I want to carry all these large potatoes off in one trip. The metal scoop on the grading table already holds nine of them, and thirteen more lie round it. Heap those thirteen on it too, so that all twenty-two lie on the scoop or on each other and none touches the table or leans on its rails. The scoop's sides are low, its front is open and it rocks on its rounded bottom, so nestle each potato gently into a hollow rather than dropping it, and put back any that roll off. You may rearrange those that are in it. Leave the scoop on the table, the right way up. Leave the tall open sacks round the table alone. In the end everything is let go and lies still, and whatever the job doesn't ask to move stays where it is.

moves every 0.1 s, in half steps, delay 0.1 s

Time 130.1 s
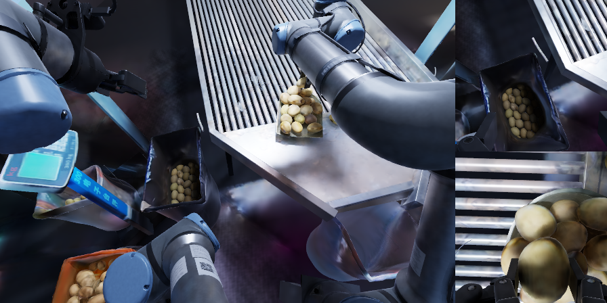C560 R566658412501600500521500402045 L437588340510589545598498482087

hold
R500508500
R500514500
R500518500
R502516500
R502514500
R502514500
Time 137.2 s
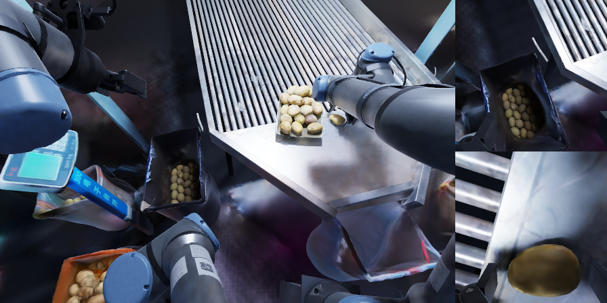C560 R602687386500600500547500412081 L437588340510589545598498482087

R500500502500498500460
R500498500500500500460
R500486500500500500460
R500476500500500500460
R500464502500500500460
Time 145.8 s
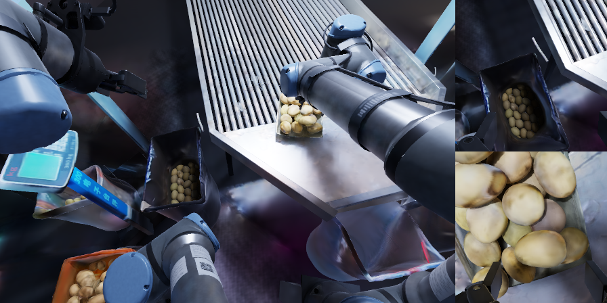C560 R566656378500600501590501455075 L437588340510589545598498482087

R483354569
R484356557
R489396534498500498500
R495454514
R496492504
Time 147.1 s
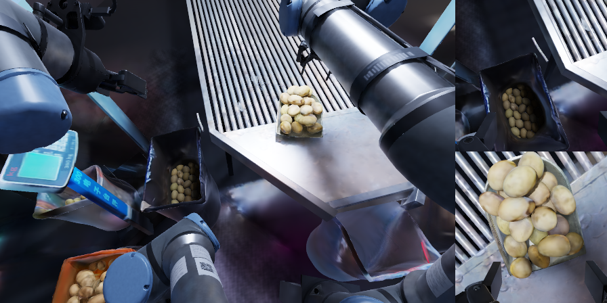C560 R563629389500600500590500455075 L437588340510589545598498482087

hold
hold
hold
hold
hold
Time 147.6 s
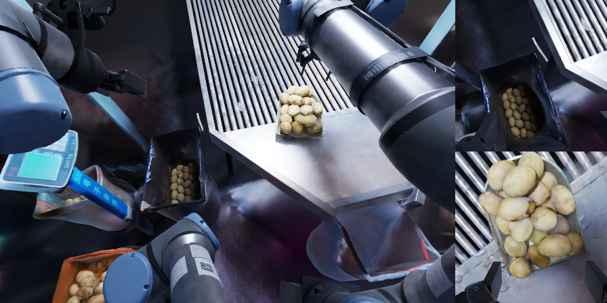C560 R563629389500600500590500455075 L437588340510589545598498482087

hold
hold
hold
hold
hold
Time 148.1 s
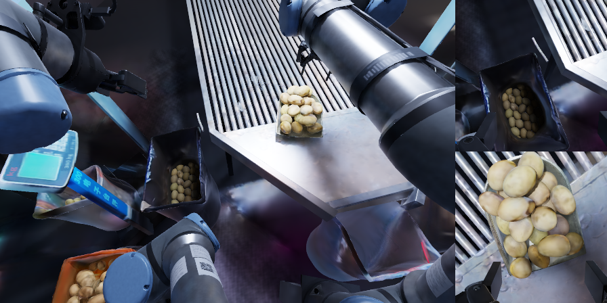C560 R563629389500600500590500455075 L437588340510589545598498482087

done
